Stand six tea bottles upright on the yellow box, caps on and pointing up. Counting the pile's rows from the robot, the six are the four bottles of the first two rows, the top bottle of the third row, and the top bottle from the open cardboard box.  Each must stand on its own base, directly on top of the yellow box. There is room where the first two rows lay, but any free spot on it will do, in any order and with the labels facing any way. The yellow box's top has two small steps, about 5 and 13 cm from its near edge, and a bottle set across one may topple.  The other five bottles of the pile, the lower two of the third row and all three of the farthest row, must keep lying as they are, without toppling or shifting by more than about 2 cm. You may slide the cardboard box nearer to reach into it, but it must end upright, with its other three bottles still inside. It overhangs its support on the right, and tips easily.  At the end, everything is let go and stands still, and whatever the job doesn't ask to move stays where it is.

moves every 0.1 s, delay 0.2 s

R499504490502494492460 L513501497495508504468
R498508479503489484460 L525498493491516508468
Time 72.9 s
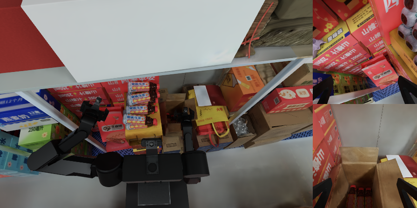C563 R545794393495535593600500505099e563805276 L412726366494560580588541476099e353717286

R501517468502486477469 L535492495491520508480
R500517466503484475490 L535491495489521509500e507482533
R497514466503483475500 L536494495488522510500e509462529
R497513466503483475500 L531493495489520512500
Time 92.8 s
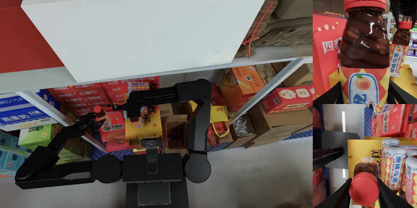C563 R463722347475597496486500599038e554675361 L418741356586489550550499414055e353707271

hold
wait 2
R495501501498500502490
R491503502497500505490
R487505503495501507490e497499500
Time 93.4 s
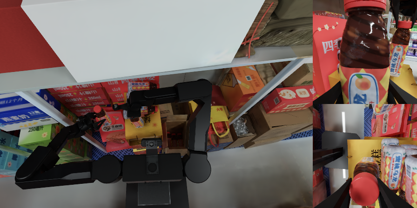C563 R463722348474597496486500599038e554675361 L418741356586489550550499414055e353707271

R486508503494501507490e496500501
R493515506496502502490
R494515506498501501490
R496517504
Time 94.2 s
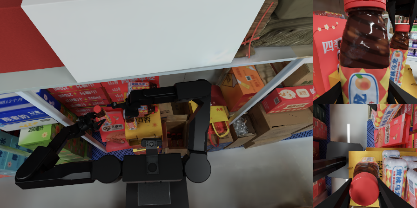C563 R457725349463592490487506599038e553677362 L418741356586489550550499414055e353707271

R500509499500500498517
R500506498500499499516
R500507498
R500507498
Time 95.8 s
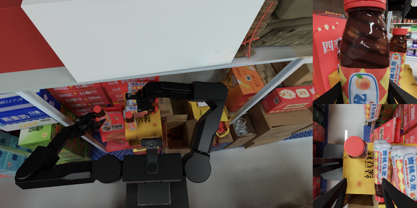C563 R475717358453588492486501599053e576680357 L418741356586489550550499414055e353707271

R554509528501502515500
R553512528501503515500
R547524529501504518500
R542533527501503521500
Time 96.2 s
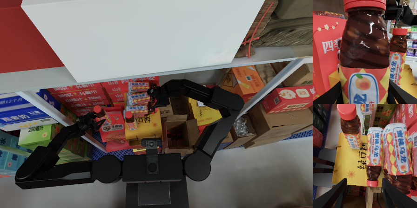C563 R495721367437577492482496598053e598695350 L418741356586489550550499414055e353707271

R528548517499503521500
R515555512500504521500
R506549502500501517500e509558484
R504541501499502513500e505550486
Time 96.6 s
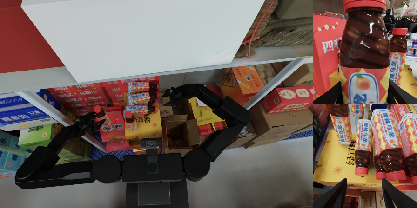C563 R507736376417556496486487598053e611715341 L418741356586489550550499414055e353707271

R503517504500502509500
R504504504499502503500
R503497505
R503496504
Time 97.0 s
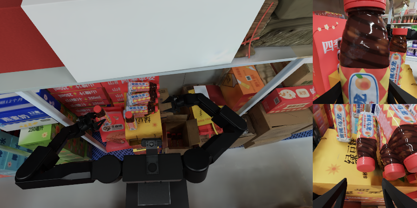C563 R507750374410543495488486598053e613731337 L418741356586489550550499414055e353707271

R503497504
R503496504
R502498504
R502499502
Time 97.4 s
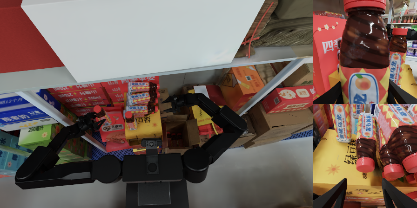C563 R507750375410542495488486598053e613731337 L418741356586489550550499414055e353707271

R502499501
hold
hold
hold
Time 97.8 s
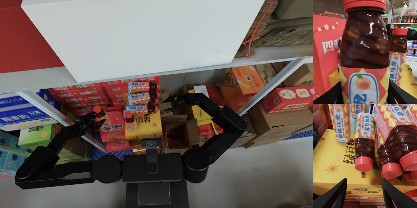C563 R508750375409542496489486598053e614731337 L418741356586489550550499414055e353707271

hold
R488507499496500502500
R476515498493500504500
R470518495494498504500
R465521490495496503500
R470517493497497500500
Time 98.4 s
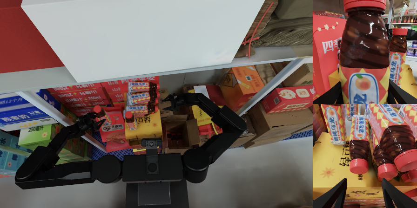C563 R505750377408539498493489599053e612733338 L418741356586489550550499414055e353707271

R474515494
R483511494
R490509493
R495508495500499499460
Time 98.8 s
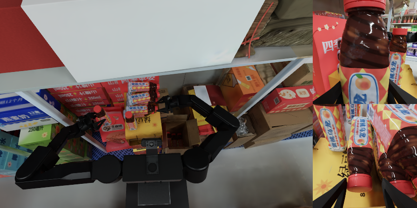C563 R496754376407537495491492599053e607738342 L418741356586489550550499414055e353707271

R496508495500498499460
R496507494500498499460
R496507495500499499464
R496507495500498499464
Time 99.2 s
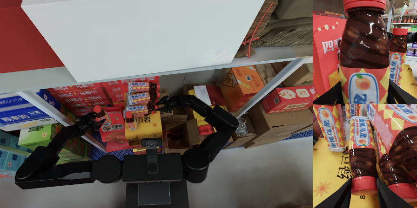C563 R495754376407537495492492599037e606738343 L418741356586489550550499414055e353707271

R496507495499498499464
R496488491
R495470486
R494449484500497499490
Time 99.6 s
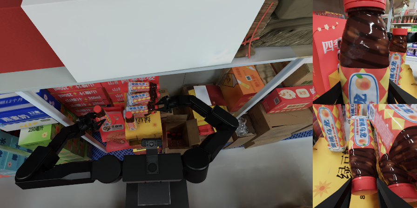C563 R495754376407537495492493599037e606737343 L418741356586489550550499414055e353707271

R493433484501495500490
R491425491502495499490e494466514
R491428497500497497490e489465516
R487428498501497499490
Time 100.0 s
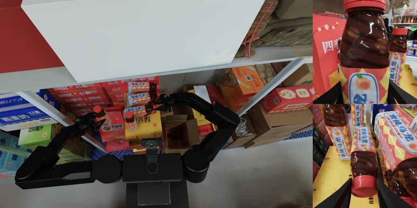C563 R494741371410543490489500599037e605730346 L418741356586489550550499414055e353707271

R487428498504497498490
R493445500505499492490
R496460501505500487490
R497471502504500484490
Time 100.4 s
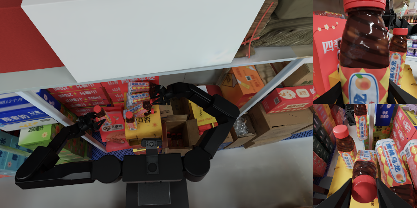C563 R490720370415551487487503599037e601716351 L418741356586489550550499414055e353707271

R496473501503500484490
R496475501503500484490
R497476501504500485490
R498479501504500485490
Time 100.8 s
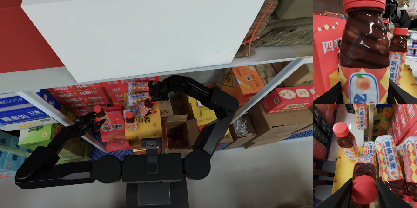C563 R490714370431572489487503599036e594702354 L418741356586489550550499414055e353707271

R498481499504500485490
R497482498503500485490e481449492
R497483498503500485490e479445489
R500483501505501486490
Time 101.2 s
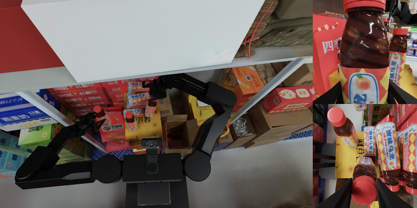C563 R490712370452587491487503599036e587690356 L418741356586489550550499414055e353707271

R499484501503501490490
R497487500502500496490e490477493
R496486500e495481492
R499485500
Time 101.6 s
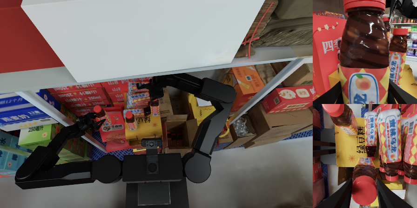C563 R491711370470595494488502599036e581677354 L418741356586489550550499414055e353707271

R499487500
R499487500
R499488500
R499491500
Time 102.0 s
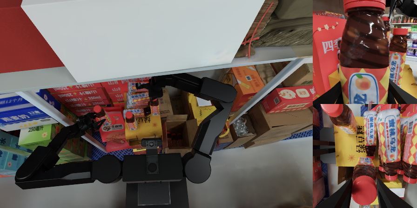C563 R491710370471595495488502599036e580674352 L418741356586489550550499414055e353707271

R499495499
R499498499
hold
hold
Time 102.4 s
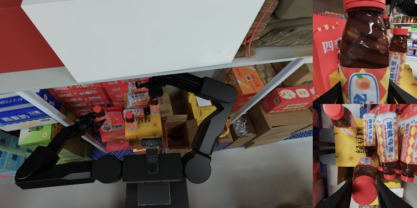C563 R490708370470595496488500599036e580673352 L418741356586489550550499414055e353707271

hold
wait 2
R492502490
R485503481500500501490
R477507468
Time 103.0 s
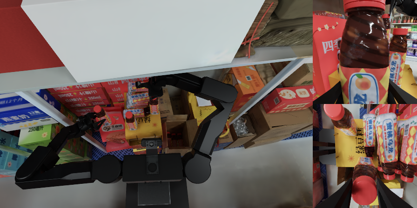C563 R490708370469595496489500599036e579672352 L418741356586489550550499414055e353707271

R472510461501496500490e482478494
R471512460501496499490e478477495
R476516465501498496490
R483528477499498497490
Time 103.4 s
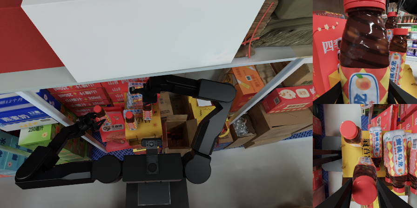C563 R480708359464593496490500599036e576668351 L418741356586489550550499414055e353707271

R491536485499498497490
R499535495
R502531499
R502527500
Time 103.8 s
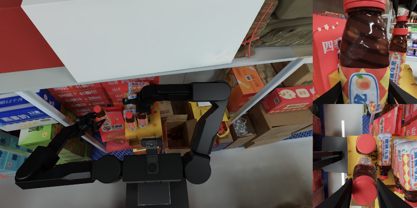C563 R474714351465594497488499599036e569664350 L418741356586489550550499414055e353707271

R502525500
R502519500
R502514499
R501510500500499499518
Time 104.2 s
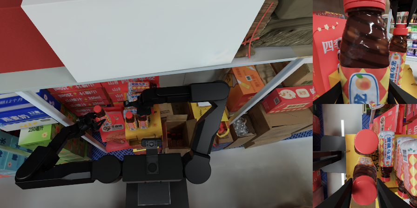C563 R474721351466594497489499599036e569666352 L418741356586489550550499414055e353707271

R501509500500499499518
R501509500499499499517
R502510500
R502509500
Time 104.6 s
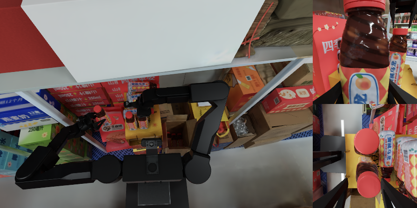C563 R474721351465594497489498599051e569667353 L418741356586489550550499414055e353707271

R502507500
R501504500
R501503500
R501503500
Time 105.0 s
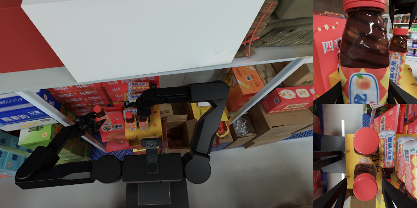C563 R474722351465594497489499599053e569668353 L418741356586489550550499414055e353707271

R506486501
R512470501
R523468514503500508500
R534471530508501517500
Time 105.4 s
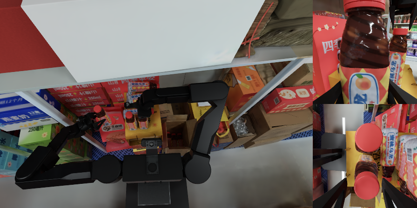C563 R476723350469595494486501599053e571669353 L418741356586489550550499414055e353707271

R545489540507503520500e569541485
R545504537506500521500e564554488
R539519533505498522500
R538523532506499522500
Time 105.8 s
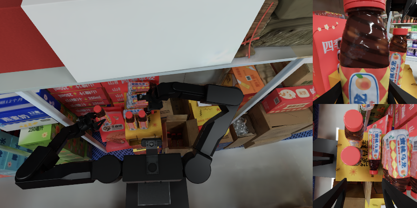C563 R488716360450586502483488598053e589677348 L418741356586489550550499414055e353707271

R530534525505500520500
R523543520504501519500
R513550509503499517500e522560487
R509552504503499514500e516559487
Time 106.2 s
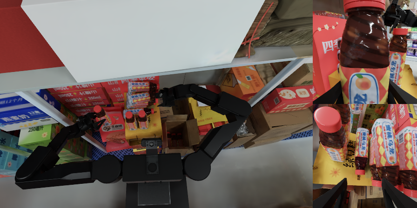C563 R499728372426567506484474595053e606700344 L418741356586489550550499414055e353707271

R504551499503499514500
R503550498503499513500
R504542498502499511500
R504534501501500508500
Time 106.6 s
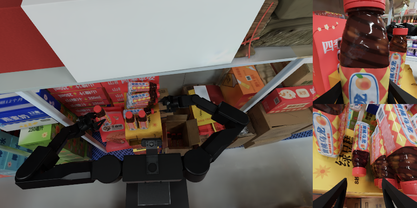C563 R501751374413550506487465593053e612722341 L418741356586489550550499414055e353707271

R506514506501502504500
R506503508500503501500
R505494507
R505495507
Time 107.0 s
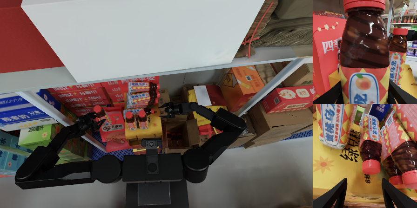C563 R500763372409542504487463592053e612732338 L418741356586489550550499414055e353707271

R505495507
R505495507
R504496505
R502497503
R501498501
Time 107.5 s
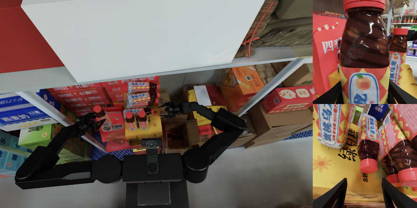C563 R501762373409541505488463592053e613732338 L418741356586489550550499414055e353707271

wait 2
R489506504500502499500
R477512507500503498500
R469515502
R464517496499497499500
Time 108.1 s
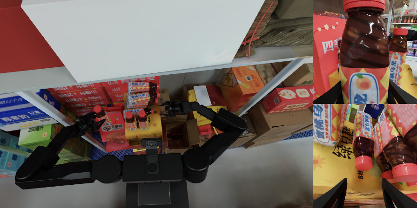C563 R501762376410542511493461592053e612732338 L418741356586489550550499414055e353707271

R472520496498498498500
R477518498
R484513498
R490510496
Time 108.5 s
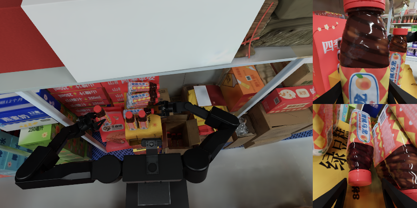C563 R491766377410542511493462592053e606736344 L418741356586489550550499414055e353707271

R494507496500499499460
R495507496500499499460
R495506495500499499460
R495506495500498499463
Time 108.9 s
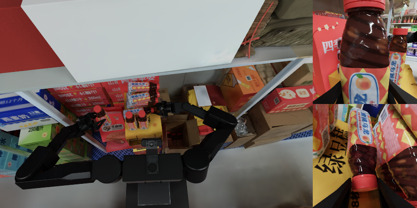C563 R489767378410543511493462592039e604737345 L418741356586489550550499414055e353707271

R495506495500498499464
R495506496499499499464
R498488487497499499490
R501471477495498498490
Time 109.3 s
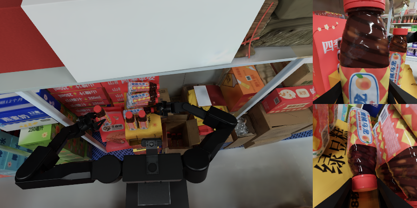C563 R489767378410543511493462592037e604737345 L418741356586489550550499414055e353707271

R506451476498497499490
R508435476501495501490e515474492
R512438489497497500490e511472495
R512447499491498500490
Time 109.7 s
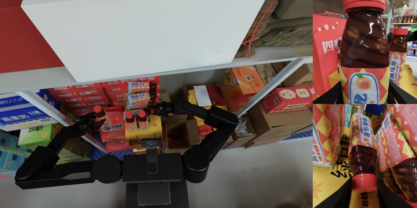C563 R490759372413548507492471595037e605733345 L418741356586489550550499414055e353707271

R512460507487498497490
R512470511485499496490
R514464513488500496490
R516452512491500497490
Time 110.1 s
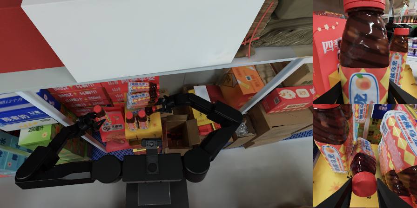C563 R495743370414552494487489599037e607722345 L418741356586489550550499414055e353707271

R513452509499500492490
R509463506504500486490
R505473501504499484490e491468505
R500478500504499483490e486471508
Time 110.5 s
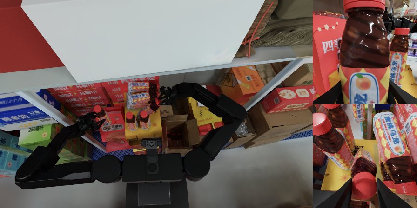C563 R501731374422562489488502599036e606710346 L418741356586489550550499414055e353707271

R498479500503499484490
R500479500503499483490
R498481501504500483490
R494481500504500483490
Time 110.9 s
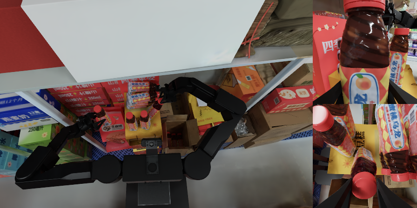C563 R504726374442581490487502599036e601699349 L418741356586489550550499414055e353707271

R485484497503499486490e471451503
R480486497503499489490e469451501
R484488499503500490490
R486488499502500494490
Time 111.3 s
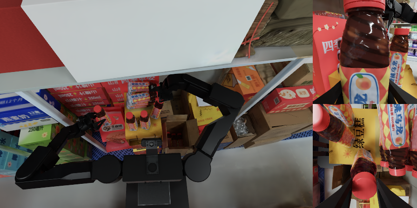C563 R501724374463593494487502599036e592686351 L418741356586489550550499414055e353707271

R489490500501500495490e480470495
R490488499502500496490e480465491
R491487501503500496490
R491489500502500497490
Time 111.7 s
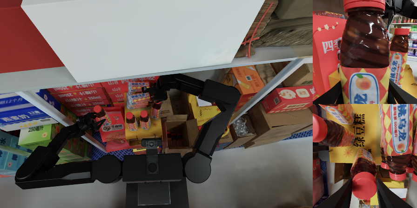C563 R497723373474596494487503599036e583676352 L418741356586489550550499414055e353707271

R490492500501500497490e481476493
R492490499e483472489
R496487501503500499490
R498488502
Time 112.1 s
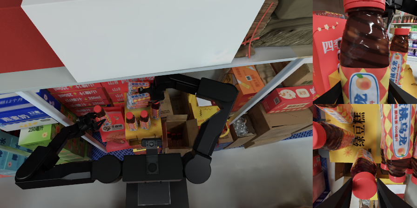C563 R494724372479598495487503599036e578669350 L418741356586489550550499414055e353707271

R498491501
R498491500
R498491500
R498492500
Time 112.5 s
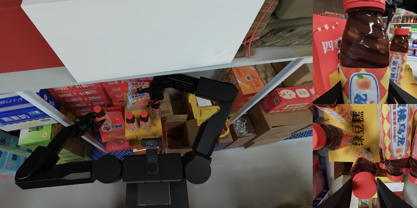C563 R494723373480598496487502599036e575665349 L418741356586489550550499414055e353707271

R498494500
R499496500
R499497500
R499498500
